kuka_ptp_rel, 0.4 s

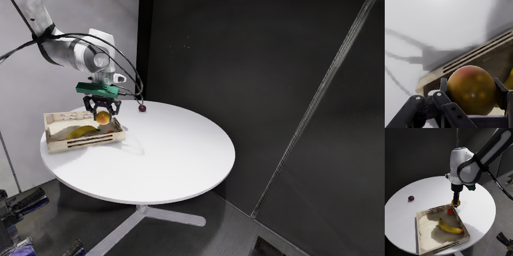R joints 9 29 12 -114 -8 144 -17, 570 226 129, 0 3 -100, -70 72 2, 59. Camera 196 -432 502, 78 44 -44, 56 -80 20

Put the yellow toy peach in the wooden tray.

PTP_REL {A1 3.57, A2 2.38, A3 0.90, A4 4.06, A5 -1.55, A6 -2.01, A7 1.39}
GRIP(19.6)
